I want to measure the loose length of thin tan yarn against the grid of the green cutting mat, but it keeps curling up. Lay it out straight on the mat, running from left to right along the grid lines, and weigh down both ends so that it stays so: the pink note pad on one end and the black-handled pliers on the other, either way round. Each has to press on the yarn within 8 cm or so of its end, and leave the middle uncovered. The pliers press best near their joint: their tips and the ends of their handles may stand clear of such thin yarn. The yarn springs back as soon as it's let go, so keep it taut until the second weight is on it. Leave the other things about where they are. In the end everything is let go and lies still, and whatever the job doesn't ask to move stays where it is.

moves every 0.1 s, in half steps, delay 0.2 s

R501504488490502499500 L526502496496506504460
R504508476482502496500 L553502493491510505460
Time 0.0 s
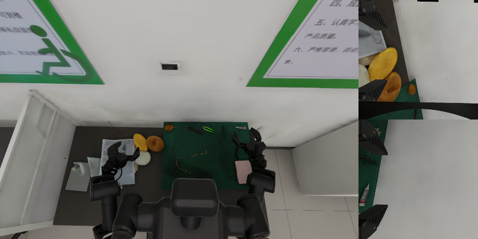C567 R598775353477528593597502523108e584765209 L427778329522560577596501471108e423760201

R505502470478502494500e551482487 L573498493491516507460
R507504468476504496500e559480489 L577498493491516507460
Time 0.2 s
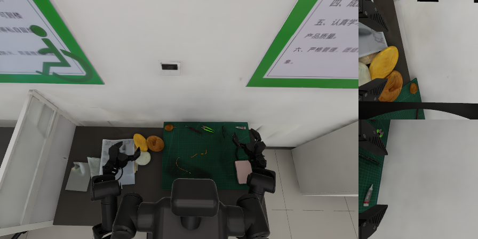C567 R598776351478532592597503522108e585765209 L430779328523562575595502469096e422760202

R505504468476502494500 L575498493491516507464
R505504468476502494500 L575498493491518507474
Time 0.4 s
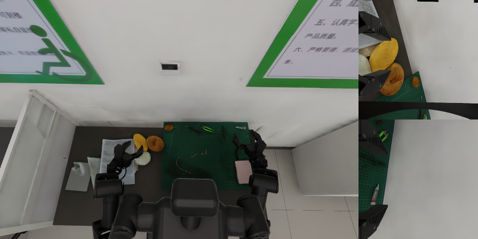C567 R598777348480540589598504520108e590763208 L437779327525565571593503465067e419760205

R505502470478502494500 L577500493491518507486
R506498474480502494500 L575498493491518507495
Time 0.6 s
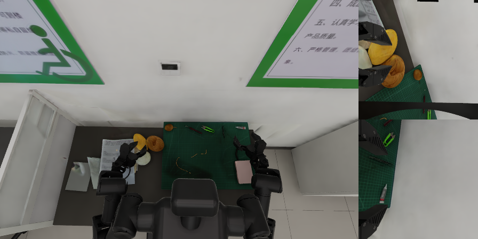C567 R599779343482551584598504519108e594762209 L446780326527570566591505458040e416761211

R507502472478504496500 L577498493489518507500
R507500472476504496500 L577500493489518507500
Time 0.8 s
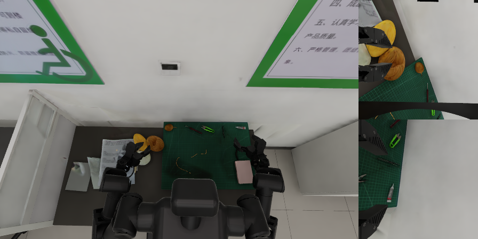C567 R599780341483557581598504518108e596762211 L451780325529572563589505454037e414761216

R504498476478502496500e532496547 L563504494487512511500e415448615
R506496478480502494500e557480539 L563504496485512515500e422440633
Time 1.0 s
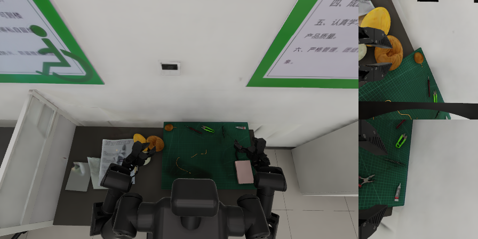C567 R600782337485564575599505516108e598762214 L460781324533574559585505447036e411760222

R511500473478504494500 L579502489483518514500e436440651
R517506469476504494500 L586500486483520514500e446434654
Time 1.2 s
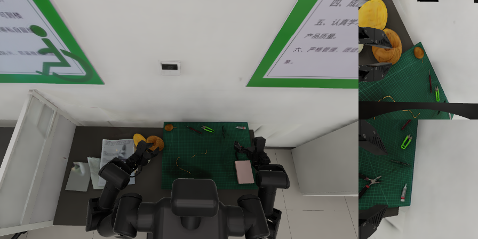C567 R599782334486571569599505515108e604760220 L466782324533576556583505444036e405757230

R520510462470506493500e598430525 L584506484483520514500e460432647
R520510458468506493500e594426531 L580514485483518514500e482442635
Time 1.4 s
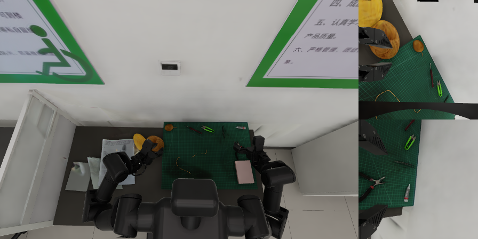C567 R599782332487574566599504514108e609758221 L472782323534578552580505440036e402754238

R518510457466506495500e596414523 L567520492487514513500
R518514455466504495500e595400517 L569518490491512509500
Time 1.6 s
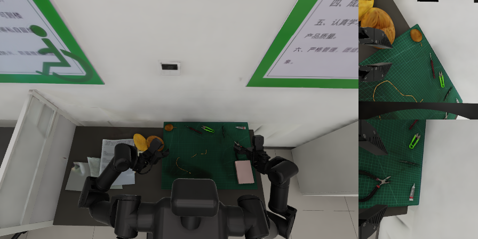C567 R600783329490579560599504513108e616753223 L481783321534582545576505435036e399749251

R518520455467504493500 L571516490493512505500e531486573
R512520459472504493500 L569516490491512505500e530484567
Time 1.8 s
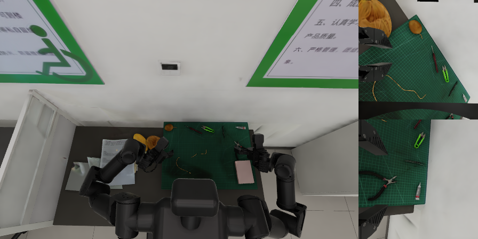C567 R601784325492587549599504510108e627742226 L489785320532586540572505431036e401746262

R511524449478502496500 L565518490493512507500
R512528435482502496500e519462468 L569520490493512505500
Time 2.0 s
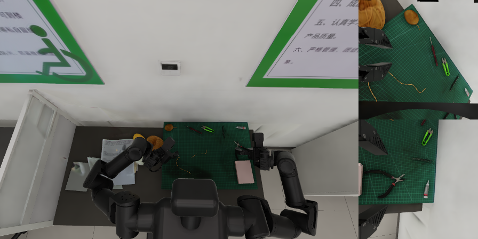C567 R602785321494591541600503508108e632735227 L496787319532588536569504428036e405745269

R513530429484502497500e514468457 L569520488491510505500e545488556
R511528425486500497500 L565520490491510505500e545480558
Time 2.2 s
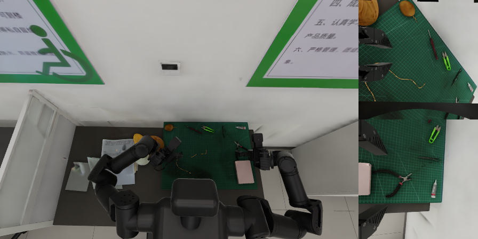C567 R603787316495593536600502507108e634732226 L501788318532589534567504426036e409745274

R509528424486502497500 L565522490493512507500
R506526432486502499500e501482462 L561522490493510505500
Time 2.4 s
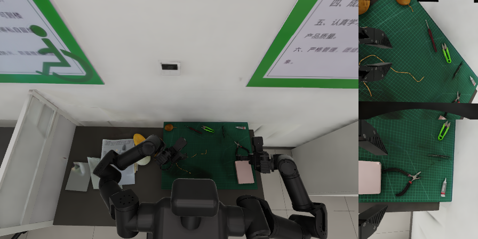C567 R604791308497595530600501507108e635729221 L510790316531590529563503423036e415744280

R504518456490500499500e506476476 L539514493496506504500
R509514465492500497500 L526512496496506504500e520478528
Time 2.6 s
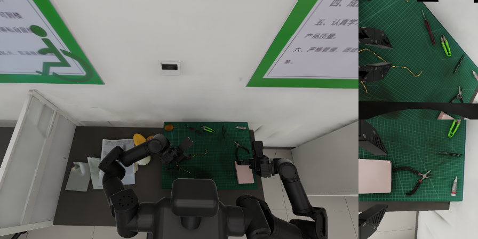C567 R604793301497597526600502506108e635728217 L517792315531592525560502420036e420744284

R507514467494500497500 L531512495496506504500e519474532
R505514466494502499500 L530510499498504504500
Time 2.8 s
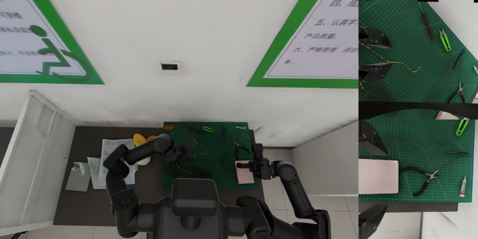C567 R605794298498597524600501506108e635727215 L519793314531592524559501420036e423744286

R503510472e506480482 L524510496498504502500
R502508478496500500500e509474487 L518508498498504502500
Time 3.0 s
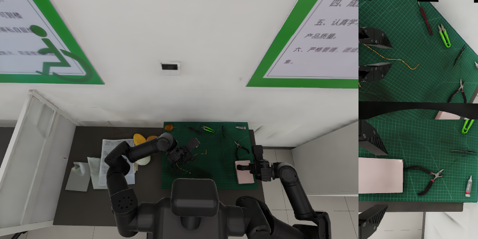C567 R606796295498598522600501506108e635726213 L522794314530593522558501418036e425741289

R506508480494500497500 L514506497e513486515
R503506484 L512504497498502502500e509484515
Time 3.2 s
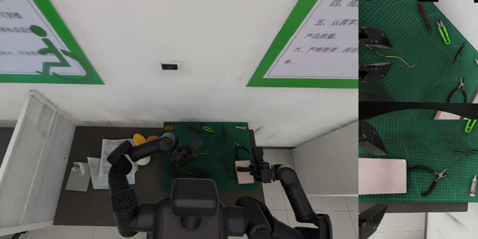C567 R606797293498598521600501505108e635725212 L524795314530593521557500418036e427741290

R503506486 L510504501
R503506486498500500500e505486494 L512504499498502502500
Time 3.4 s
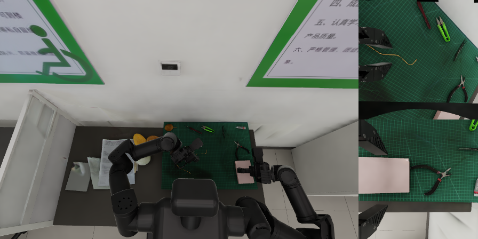C567 R606797291498598519600501505108e635724211 L526796313529593520556500417036e428740292

R501504486496500500500e508480497 L514506497
R503502488 L508504499
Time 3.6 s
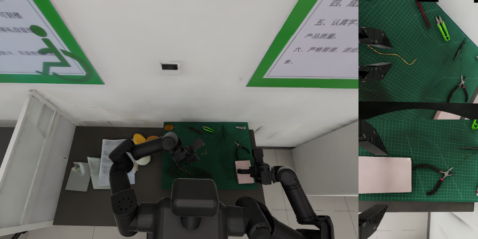C567 R606798290498598519600501504108e635724210 L527796313529594519556500417036e429740293

R500502496
hold
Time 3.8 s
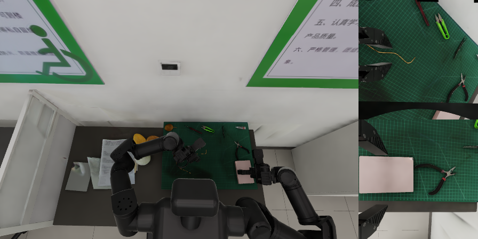C567 R607799288499598517600501504108e636722210 L528797313529594519555500417036e431740293

hold
hold
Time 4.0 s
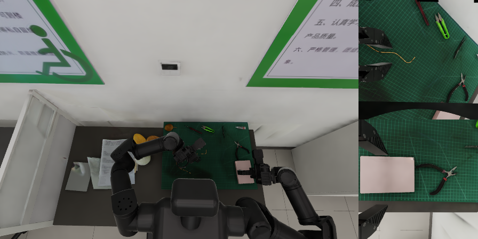C567 R607799288499599517600501504108e636722210 L528797313529594519555500417036e431740293

R498504500 L500500500500502500488
R496510502 L500500500500502500488
R494510501 L500498502500500500491
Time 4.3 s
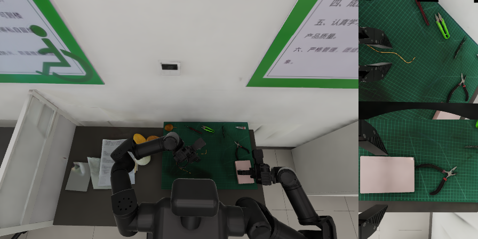C567 R607799288499599517600501504108e636722210 L528797313529594519555500416034e431740293

R494510501 L502504504
R494510501 L502508504
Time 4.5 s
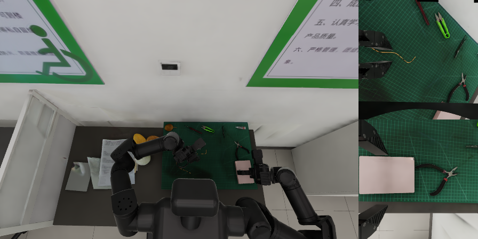C567 R606800288499599517600501504108e636722210 L528797313529594519555500416026e431739293

R494510501e506490503 L500508504
R494510501e506490505 L500510502e497492506
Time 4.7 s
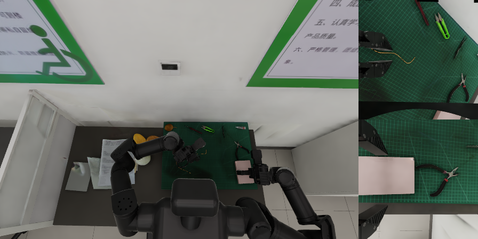C567 R606801288499599517600501504108e636722210 L528797314529594519555500416025e431740293

R494512497 L502510504e497490506
R494510499 L497510506
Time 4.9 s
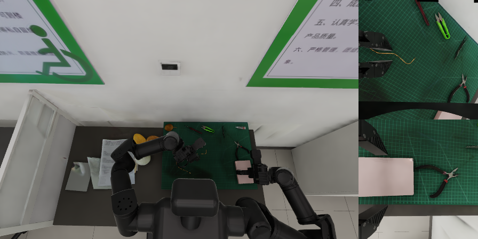C567 R605802289499598517600501504108e636722210 L529799314529594518555499416025e431739293

R494510501 L497510506
R494510503 L499512506
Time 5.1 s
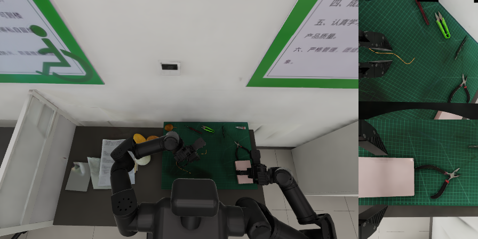C567 R605803288499599517600501504108e636721211 L529799314529594519555500416025e431739294

R494510501 L500512504
R496510502 L500512500
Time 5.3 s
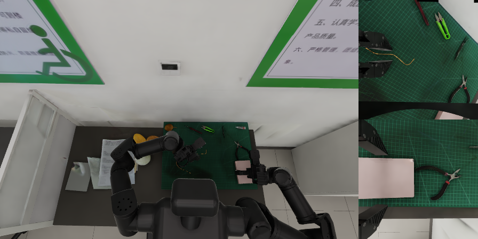C567 R604804288499599517600501504108e636722211 L528800316529594519555500416025e431739294

R498512502 L500512500
R498512502 L500512500
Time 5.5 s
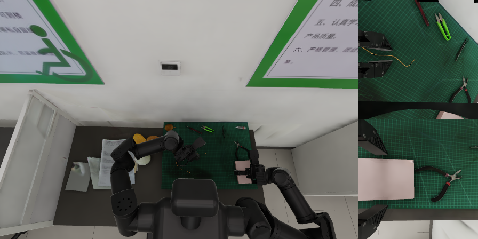C567 R603805288499599517600501505108e636722211 L528801316529594519555500416025e431739293

R500512500 L500512498
R502512500 L500512498e498496502
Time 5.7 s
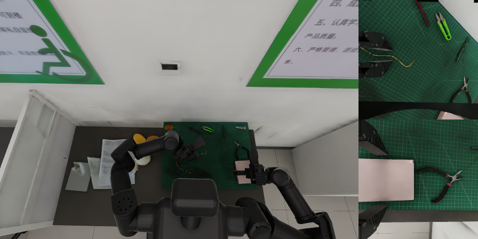C567 R603807289499599517600501505108e636722211 L528802316529594519555500416025e431739293

R502512500 L500512496e498494504
R500508500 L498512502
